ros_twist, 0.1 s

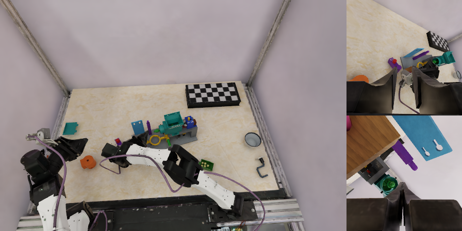R 355 62 131, 85 -30 -43, 52 56 64, 0. L 267 307 252, 95 -24 -21, -7 -81 58, 32. Camera -131 -43 983, 56 -3 -83, -6 -100 0

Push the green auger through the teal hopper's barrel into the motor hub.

right_twist: {linear: {x: 0.004, y: -0.037, z: -0.017}, angular: {x: -0.07, y: 0.02, z: 0.00}}
right_gripper: {position: 0.000}
left_twist: {linear: {x: 0.000, y: 0.000, z: 0.000}, angular: {x: 0.00, y: 0.00, z: 0.00}}
left_gripper: {position: 0.031}
